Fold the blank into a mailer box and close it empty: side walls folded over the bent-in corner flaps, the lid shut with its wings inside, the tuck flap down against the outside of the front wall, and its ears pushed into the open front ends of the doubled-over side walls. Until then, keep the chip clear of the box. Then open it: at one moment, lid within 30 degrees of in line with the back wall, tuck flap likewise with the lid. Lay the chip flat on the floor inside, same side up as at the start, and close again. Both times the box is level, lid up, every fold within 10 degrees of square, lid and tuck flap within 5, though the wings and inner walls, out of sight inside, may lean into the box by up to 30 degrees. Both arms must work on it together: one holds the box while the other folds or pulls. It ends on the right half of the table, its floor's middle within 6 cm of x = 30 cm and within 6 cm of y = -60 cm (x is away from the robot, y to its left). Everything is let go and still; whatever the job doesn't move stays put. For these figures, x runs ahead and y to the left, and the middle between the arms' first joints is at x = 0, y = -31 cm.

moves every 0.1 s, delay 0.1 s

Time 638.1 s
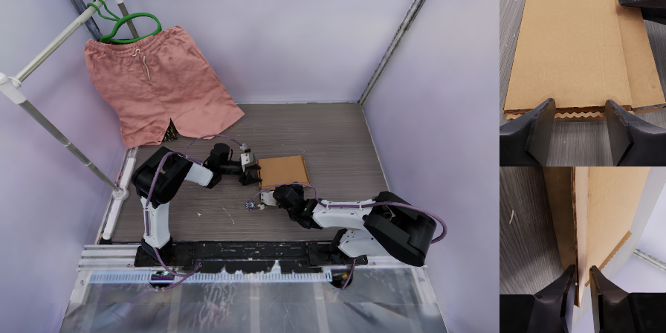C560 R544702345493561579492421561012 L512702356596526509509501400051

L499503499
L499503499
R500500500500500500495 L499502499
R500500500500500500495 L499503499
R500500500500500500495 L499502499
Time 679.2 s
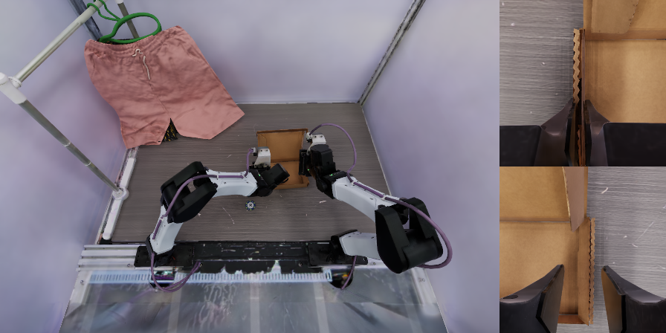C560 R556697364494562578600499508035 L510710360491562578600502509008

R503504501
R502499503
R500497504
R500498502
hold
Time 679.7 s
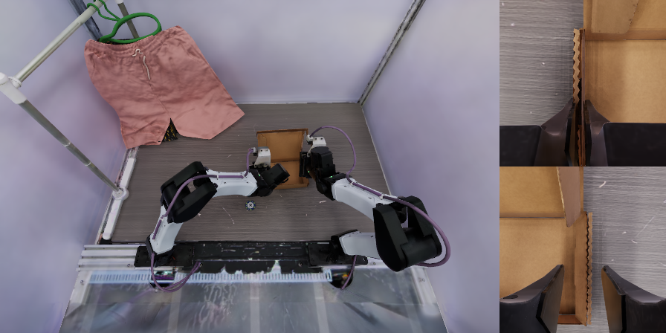C560 R557697364495561579600499507035 L510710360491562578600502509008

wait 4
L500501500
L500502500
L500503500
L500504500
L500505500
L499505500
L499505500
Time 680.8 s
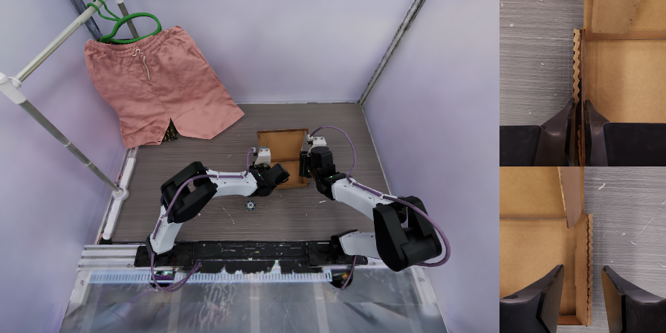C560 R557697365495561579600499507035 L510710360492562578600502509008

L499506499
L498506499
L498506499
L498506499
L498506498
L497505498
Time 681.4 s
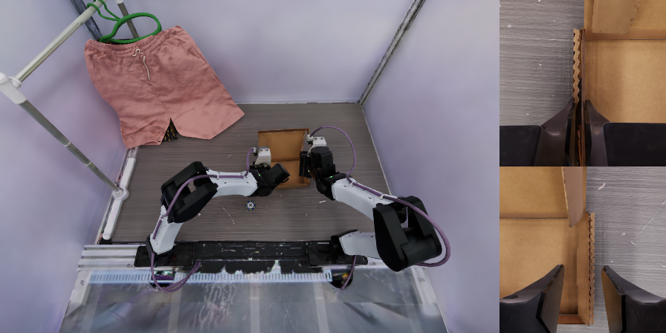C560 R557697365495561579600499507035 L511710360492561578600501509008

L497504498
L497504499
L497504498
L497504498
L497504498
L497504499
L497504499
R499503502501500500495 L497504498
R498506503502500501495 L497504498
R498511503502500501495 L497503498
R498512504503500501500 L498503498
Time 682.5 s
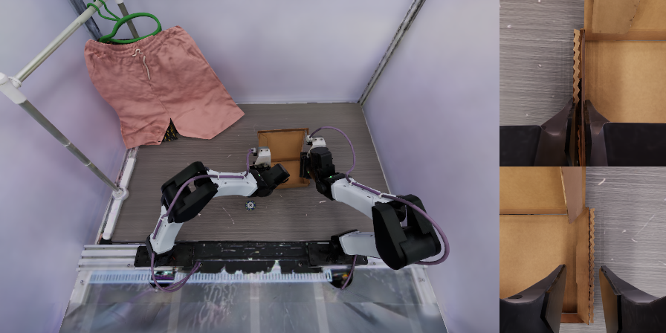C560 R557701363496563578600498507031 L511710360492561579600501509008

R497508506504500501500 L498503498
R497504507505500501500 L498503498
R497502508506500502500 L498503498
R497501508506500502500 L498503498
R496499508505500502500 L498503498
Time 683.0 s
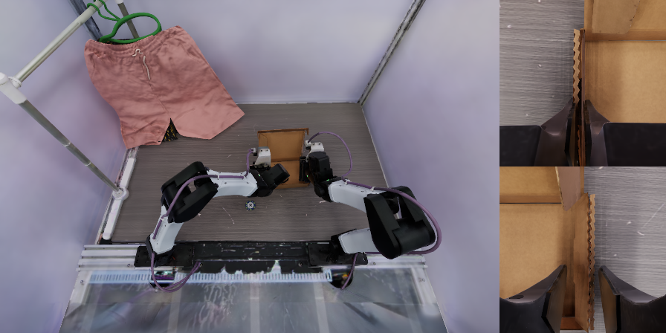C560 R558706363496564577600498507030 L511710360492561579600501509008

R497499508505500501500 L498503498
R497499507505500501500 L498503498
R497501506504500501500 L498503498
R498501504503500501500 L498503498
R497498504503500501500 L498503498
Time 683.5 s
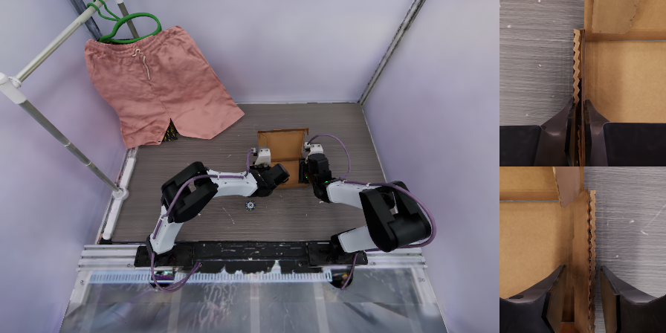C560 R558709363496564577600498506030 L511710360492561579600501509008

R498495505503500501495 L499502499
R498495505504500501495 L499502499
R498495505503500501490 L499502499
R499495505503500501490 L499502499
R499495505503500501490 L499502499
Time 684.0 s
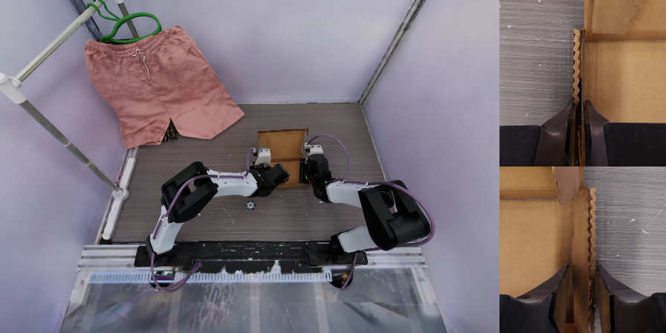C560 R558709363496564577600498506018 L511710360492561579600501509008

R499495505503500501491 L499502499
R498495504503500501492 L499502499
R497496504503499502494 L499502499
R497496504502499502500 L499502499
R496496504502499502500 L499502499
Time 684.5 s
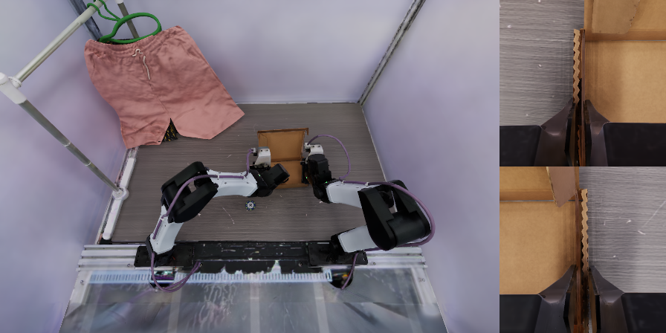C560 R558709363498563578600497506009 L511710360492561579600501509008

R496496503 L499502499
R496496503 L499502499
R497496503 L499502499
R497497503 L499502499
R498497503 L499502499
R498497502 L500502499
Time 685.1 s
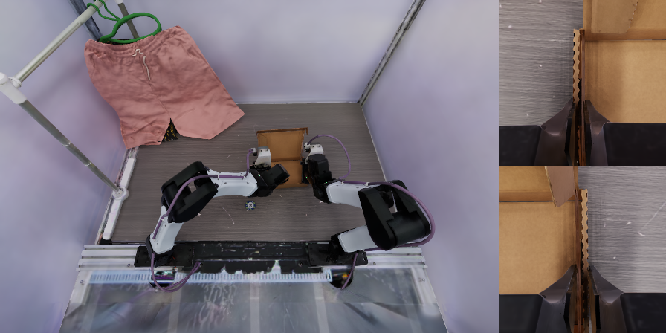C560 R558708364498562578600497506009 L510710360492561579600501509008

R498498502 L500502499
R497498501 L500502499
R498499501 L500502498
R498499501 L500502499
R498499501 L501502498
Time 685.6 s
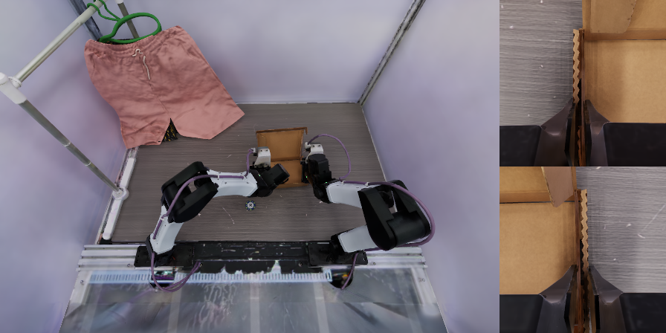C560 R558708364497561579600497506008 L510710361491560579600501510008

L501502498
L501502498
R500501501 L501502498
R501502502501499501500 L501502498
R501503501 L501502498
R501505501 L501502498
R502506499 L502502498
R503508498 L502502498
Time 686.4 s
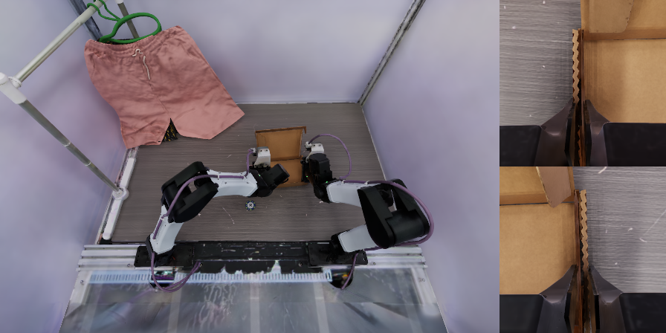C560 R558708365495560580600499506008 L510710361490560579599502510008

R503509497 L503502498
R503509496 L503502498
R504508495499501498500 L503502498
R504508494498501497500 L503502498
R504508494498501497500 L503502498
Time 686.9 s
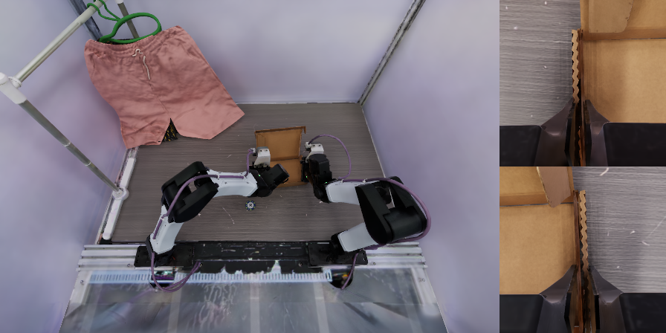C560 R558709366495560580600500507008 L509710361490560579599502511008

R504508494498501497500 L503502498
R505508494498501497500 L503502498
R505508494498501497500 L503501499
R505508494498501497500 L503502498
R504508494497501497500 L502501499
R504508494497501497500 L503501499
R504508494497501497500 L502502499
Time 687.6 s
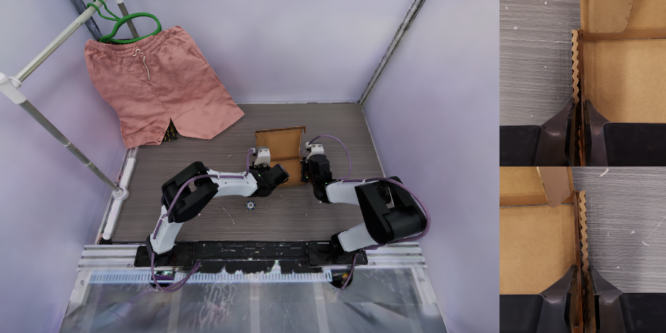C560 R558709366495559581600500507008 L509710361490560579599502511008

R504508494497501497500 L503501498
R504508494497501497500 L503502498
R504505494496500497500 L503501498
R503503494496500497500 L502501499
R503502494496501497516 L502501499
R503501495496501497516 L502501499
R503501495496501497513 L503501498
R505501496497501497500 L503501498
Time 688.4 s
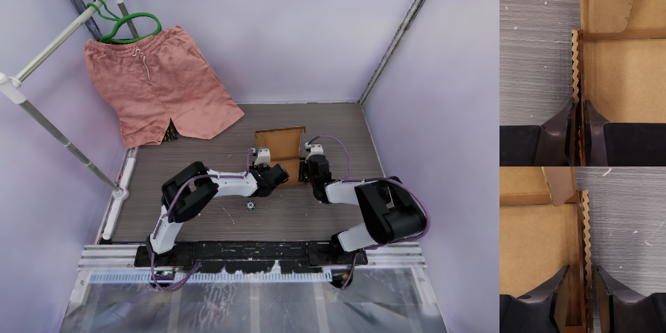C560 R557709365494559581600501507023 L509710361490560579599502511008

R505502495496501497500 L503502498
R506503494496501497500 L502501499
R506499493495501496500 L502501499
R506494492494501496500 L502501499
R506490491494501496500 L503501498
R505485492495501496500 L503501498
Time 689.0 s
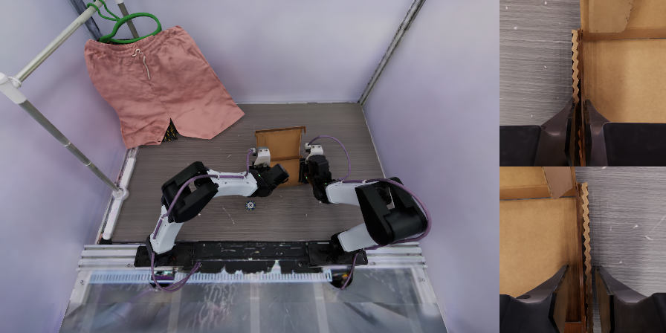C560 R557709364495561579600500507023 L509710361490560579599502511008

R505474495496502496500 L503501498
R507468495496502496500 L502501499
R497468496497503496500 L502502499
R487472496498504496500 L502501499
R484484493496504496500 L503501498
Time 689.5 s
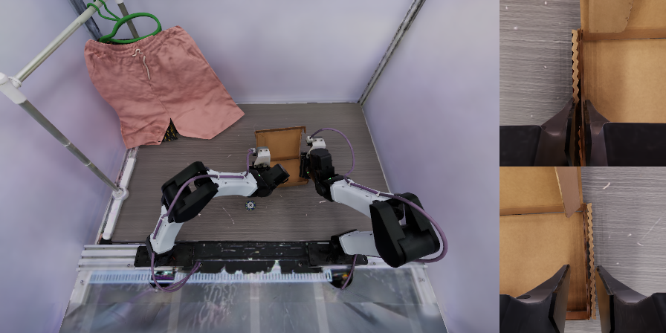C560 R553697365493558581600502508023 L509710361490560579599502511008

R490493492495505495500 L503502498
R500495494495506494500 L503501498
R504496496496506494500 L502501499
R504496497497504494500 L502501499
R504496497497504494500 L502501499
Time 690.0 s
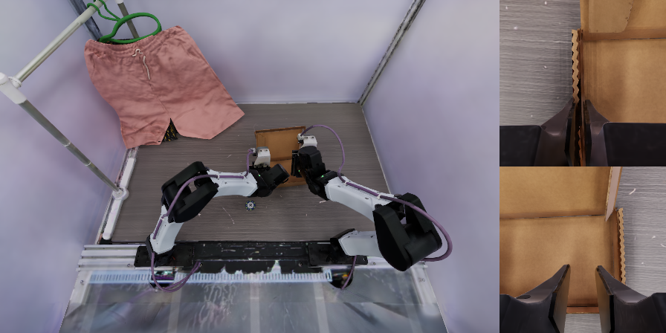C560 R546694364492559580600503508023 L509710361490560579599502511008

R504497497497503494500 L503501498
R505497498497504494500 L503501498
R506497499498503494500 L503501498
R507498499498502494500 L502501499
R508498499498502494500 L502501499
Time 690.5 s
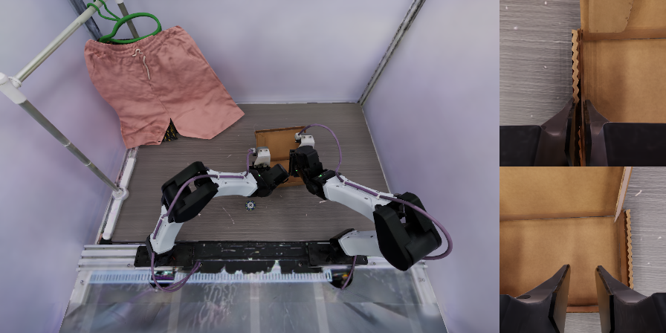C560 R544693364492559580600503508023 L509710361490560579599502511008

R509498499498502494500 L502501499
R509498499498502494500 L503502498
R509498499498502494500 L503501498
R509498499498502494500 L503501498
R508499499498502495500 L502501499
R507501498498501495500 L502501499
R506502497498501496500 L503501499
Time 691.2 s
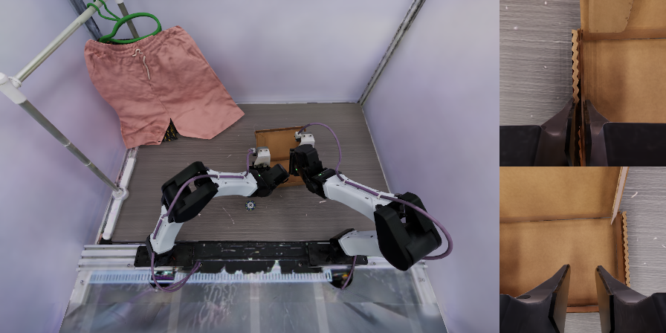C560 R545692364494560580600500507023 L509710361490560579599502511008

R504502498498500497500 L503501498
L503501498
L503501499
L502501499
L502501499
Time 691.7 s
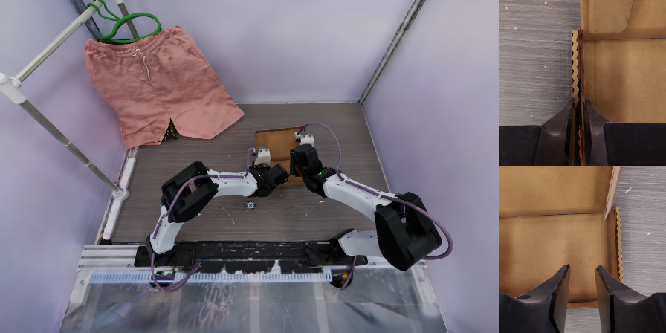C560 R546693363496562579600497507023 L509710361490560579599502511008

L503501498
R501495501497495496510 L503501498
R503491500494489490510 L503501498
R505485502493485487507 L502501499
R506485501491483485500 L502501499
R508488499490484485500 L502501499
R507489499489484485500 L503502498
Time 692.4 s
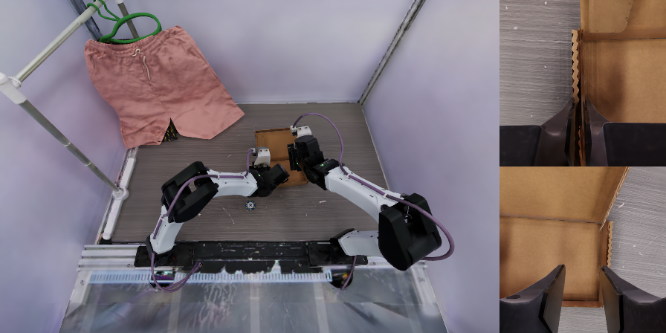C560 R547684366495565576597485520033 L509710361490560579599502511008

R506490499489484485500 L503501498
R507490500489484486500 L503501498
R504492500490483486500 L502501499
R502494501490482486500 L502501499
R500496501490481486500 L502501499
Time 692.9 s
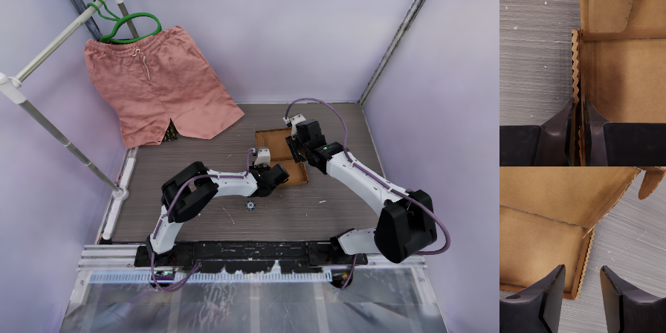C560 R548676370494571571588470537033 L509710361490560579599502511008

R499497502490481486500 L503502498
R499497502490481486500 L503501498
R499496502490482486500 L503501498
R499496502490482486500 L502501499
R499496501490482487500 L502501499
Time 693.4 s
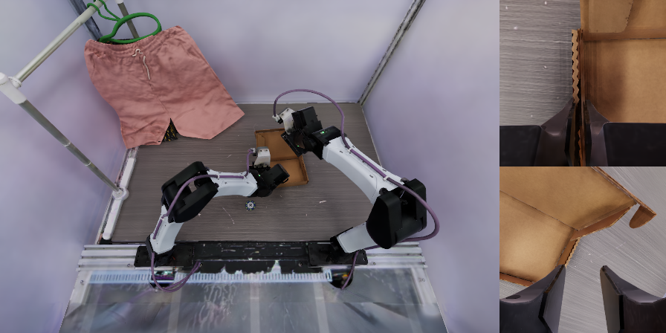C560 R547671374493577564572460556033 L509710361490560579599502511008

R499496500489481487500 L502501499
R498496500489481487500 L503501498
R498496500489481486500 L503501498
R498497499489481486500 L503501498
R498497499489481486500 L502501499
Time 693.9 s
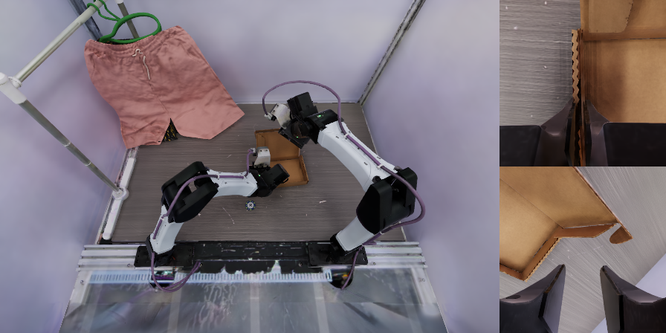C560 R547666378495582557552454572033 L509710361490560579599502511008

R497497500489481487500 L502501499
R494500501490480488500 L502501499
R492503501491480490500 L503501498
R491506500490480490500 L503501498
R490507500490479491500 L503501498
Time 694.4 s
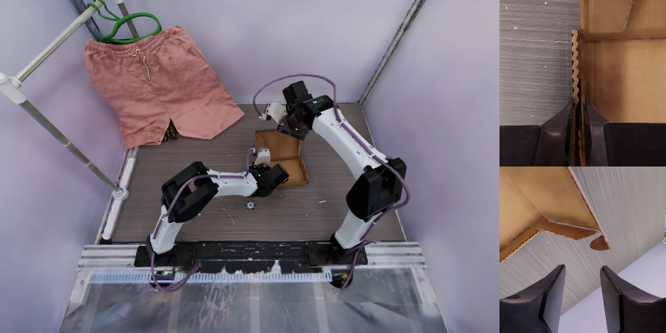C560 R546662382496586550529453583033 L509710361490560579599502511008

R489506501490479491500 L502501499
R489507500490479491500 L502501499
R490506500490479491500 L502501499
R490507499490480492500 L503501498
R492508496491485494500 L503501498
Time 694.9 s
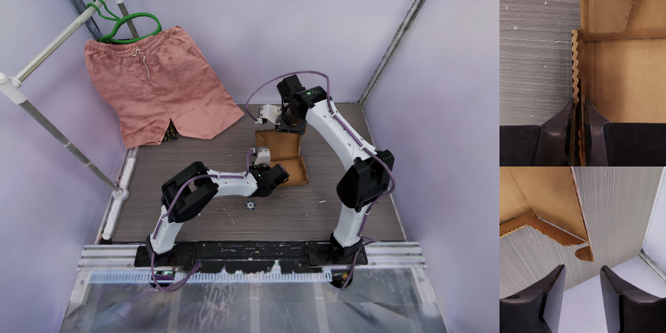C560 R543661387497589545504455589033 L509710361490560579599502511008

R493508496492487496500 L503502498
R492507496492489496500 L502501499
R491506498493489497500 L502501499
R491507498494491498500 L502501499
R493509495494494499500 L503501498
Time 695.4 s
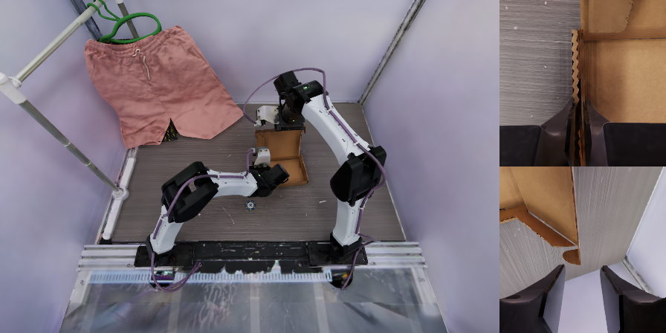C560 R542661389497591542491458590033 L509710361490560579599502511008

R494508494495497501500 L503501498
R494507494495498502500 L503502498
R494507494496499502500 L502501499
R494508494496499502500 L502501499
R494508493495499502500 L502501499
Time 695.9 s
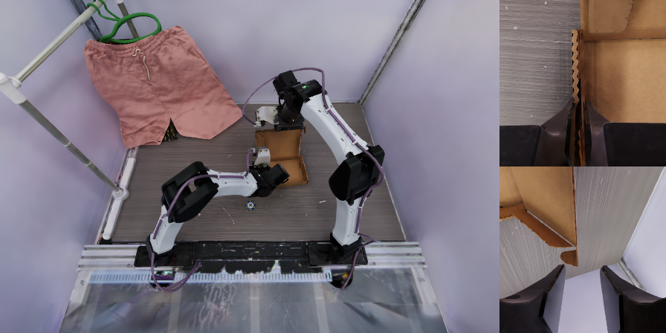C560 R541661389497591541489459591033 L509710361490560579599502511008

R494508493495499502500 L503502498
R495508494496499502500 L503501498
R496506495497499501500 L503501498
R498503497 L502501499
R500503498 L502501499
R501502498 L502501499
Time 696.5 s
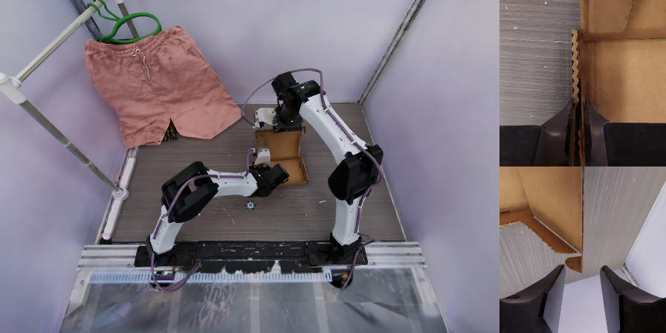C560 R540662388495592538488462592033 L509710361490560579599502511008

R501502499 L503501498
R502502499 L503501498
R502502499 L503501498
R502502499 L502501499
R501502499 L502501499
R501502499 L502501499
L503502498
L503501498
L503501498
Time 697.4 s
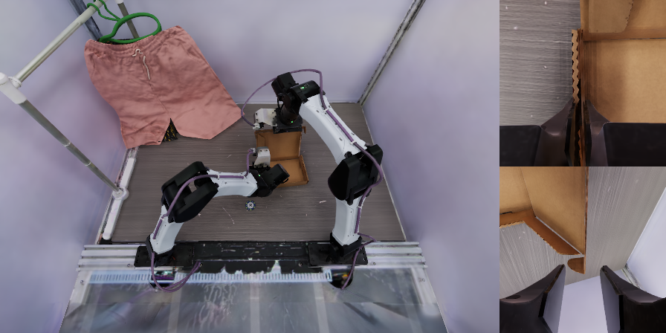C560 R540663388495593537488462592033 L509710361490560579599502511008

L502501499
L502501499
L502501499
L503501498
L503501498
L503501498
L502501499
R500505508503501501495 L502501499
R499510514506502502495 L502501499
R499513518508503502492 L503501498
R498504518508502503495 L503501498
R499498517508502503492 L503501498
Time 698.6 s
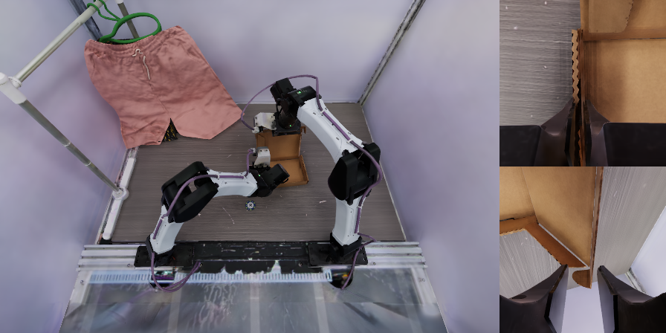C560 R539670389496593537489463592025 L509710361490560579599502511008

R500497514506501502492 L502501499
R501501511504501501493 L502501499
R502504509503501500500 L502502499
R502505509 L503501498
R502507509 L503501498
